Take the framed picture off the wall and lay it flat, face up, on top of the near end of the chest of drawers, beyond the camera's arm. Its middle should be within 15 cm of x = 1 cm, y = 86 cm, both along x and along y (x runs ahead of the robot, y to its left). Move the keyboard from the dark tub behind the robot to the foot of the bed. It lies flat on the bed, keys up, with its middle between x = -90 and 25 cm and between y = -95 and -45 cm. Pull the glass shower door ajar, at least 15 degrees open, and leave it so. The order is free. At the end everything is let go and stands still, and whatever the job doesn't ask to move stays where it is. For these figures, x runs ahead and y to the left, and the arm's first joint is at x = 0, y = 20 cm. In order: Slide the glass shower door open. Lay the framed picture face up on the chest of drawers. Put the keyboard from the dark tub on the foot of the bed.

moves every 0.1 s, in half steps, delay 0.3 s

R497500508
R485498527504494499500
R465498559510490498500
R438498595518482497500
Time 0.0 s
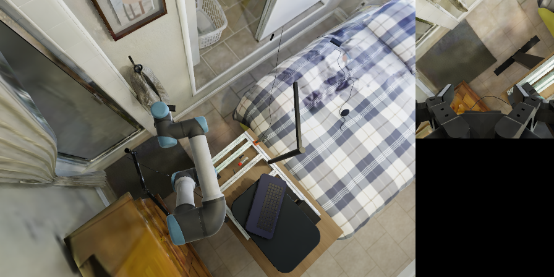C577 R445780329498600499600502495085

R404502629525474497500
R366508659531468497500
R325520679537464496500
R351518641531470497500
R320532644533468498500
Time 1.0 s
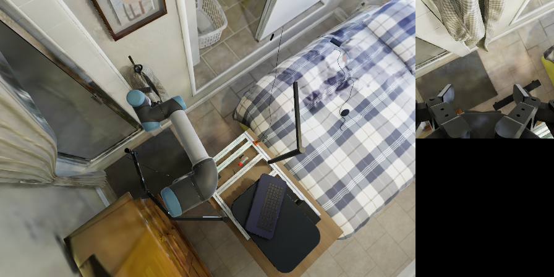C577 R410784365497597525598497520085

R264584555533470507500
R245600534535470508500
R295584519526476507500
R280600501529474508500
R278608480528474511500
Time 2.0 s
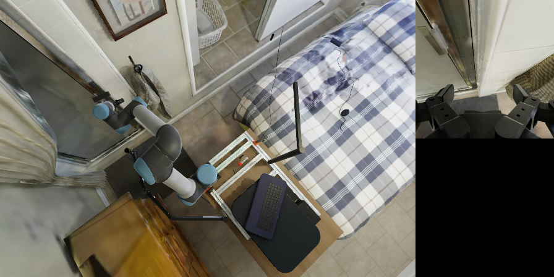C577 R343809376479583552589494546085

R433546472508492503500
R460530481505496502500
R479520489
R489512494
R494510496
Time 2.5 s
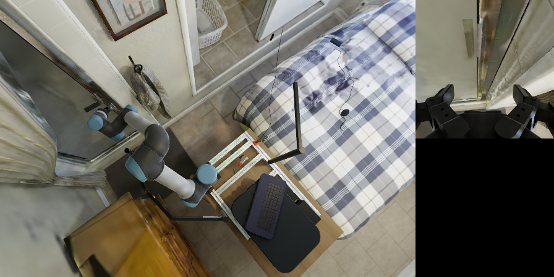C577 R328818371473578556586493551085

R497508497
R499506498
R499504498
hold
hold
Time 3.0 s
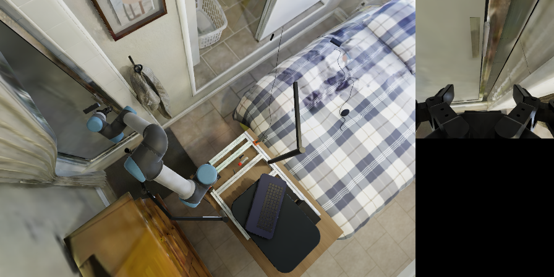C577 R327819371472578557586493551085

hold
hold
R497506510500500500477
R492512518500500500477
R487518527500498500477
R483522534
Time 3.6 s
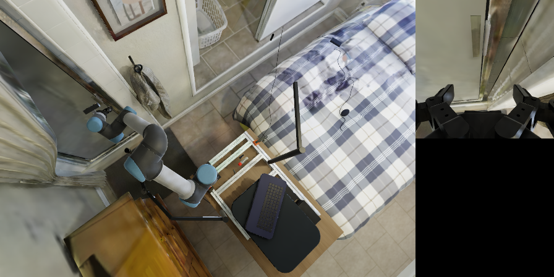C577 R326819371472578557586493551085

R483524539500500500489
R485522538
R485522538500500500476
R485522538500500500476
R485522538500500500477
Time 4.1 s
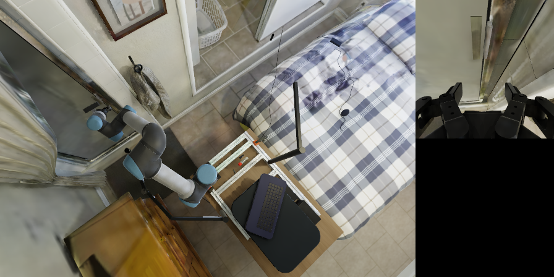C577 R324822374472578556585493552062

R485522538
R486520535500500500489
R487520533
R488518530
R492514524
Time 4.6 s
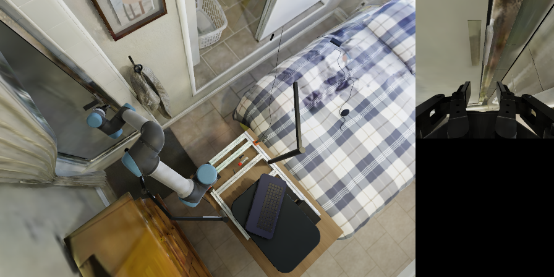C577 R321825379472578557585493552039

R492512523500500500485
R493510522498500501485
R493508520497500499485
R493508520
R493506520
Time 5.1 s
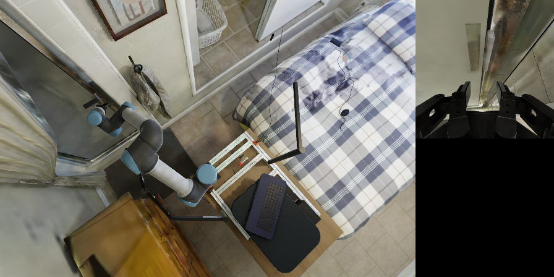C577 R319827383472577557585493552039

R494506517
R496506517
R496506517
R497504514
R497504514
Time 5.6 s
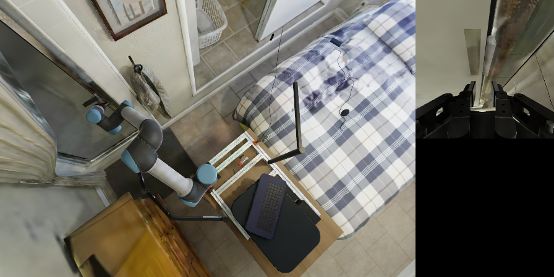C577 R318828385472578556585493552024

R499504513
R498504511
R498504511
R498504511
R498504511
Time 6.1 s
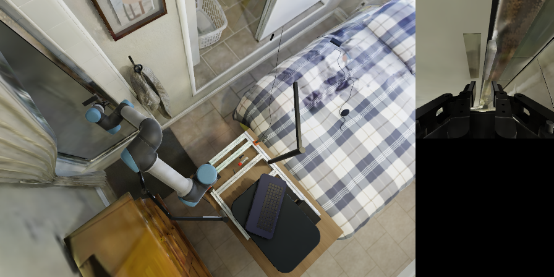C577 R317829387472578556585493552024

R498504511
R498504511
R498504511
R500504511
R500504511
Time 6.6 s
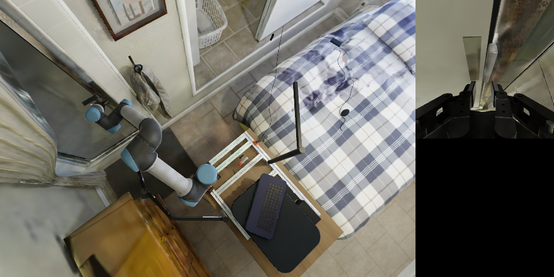C577 R316829388472578556585493552024

R500502511
R501502508
R502502506
R502502506
R502502506
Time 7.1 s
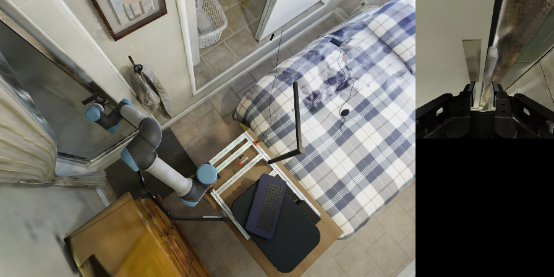C577 R316829389472578556585493552024

R502502506
hold
hold
hold
hold
R499498498501500502476
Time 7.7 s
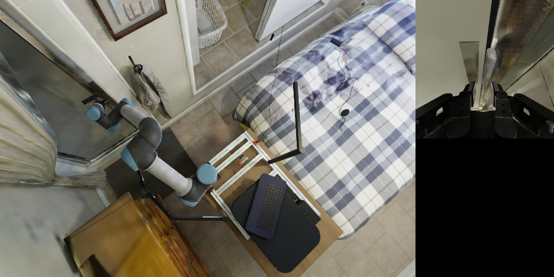C577 R316830389472578556585493552024

R499498498501500502476
R499498498501500502476
hold
R501500497500500500488
R506496493500500500491
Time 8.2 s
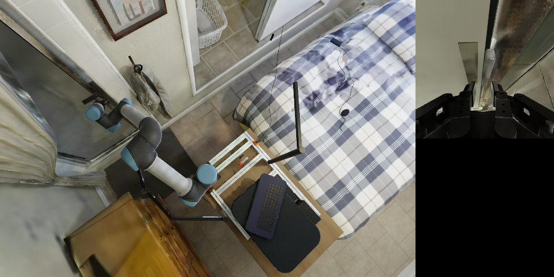C577 R316830390472578556585494552012

R507496495500500500491
R507496495500500500491
R505496496
R503496497
R504496499
